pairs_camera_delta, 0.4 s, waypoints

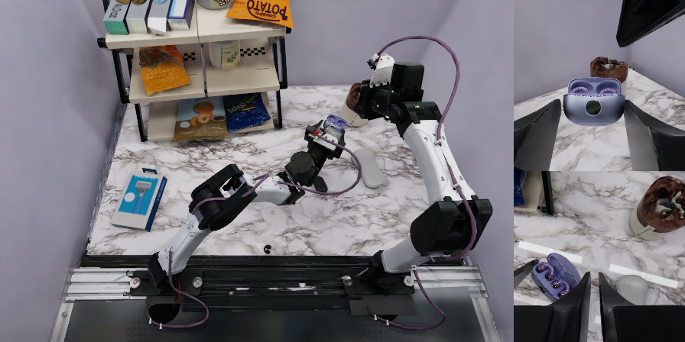R 293 -188 908, -28 -41 87, 95 -24 19, 8. L 225 -127 939, 50 -85 16, 86 47 -20, 63. Camera 959, 1 -50 -86

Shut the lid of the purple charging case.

R: position x=-16 y=-6 z=+22 rotation rx=+4.6 ry=-6.4 rz=-10.2 grip=-4 | L: position x=-7 y=-21 z=-17 rotation rx=-0.4 ry=+9.1 rz=+9.0 grip=-41
